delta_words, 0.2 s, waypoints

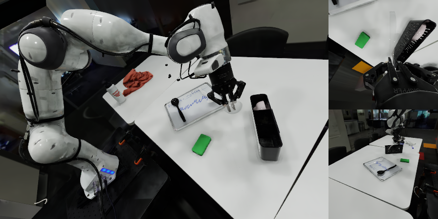R 85 417 369, 3 94 -33, 100 -2 3, 12. Camera 620, -29 63 72, 91 42 0

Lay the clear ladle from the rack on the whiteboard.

R left 36 down 17 away 48 tipaway 8 ccw 2 tipright 2 close 12
